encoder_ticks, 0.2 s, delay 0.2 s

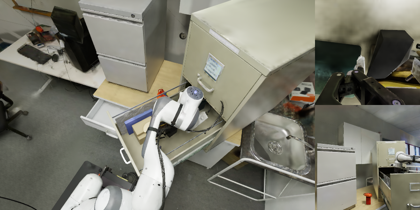R joints 89 -49 -85 -87 -41 89 -62, 563 -260 274, 9 17 -98, -88 47 0, 79. Camera 109 -350 1113, 51 24 -83, 42 -91 0
3058,1486,1083,1059,1583,3061,1343,79

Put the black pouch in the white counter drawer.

3081,1481,1066,1081,1576,3051,1329,79
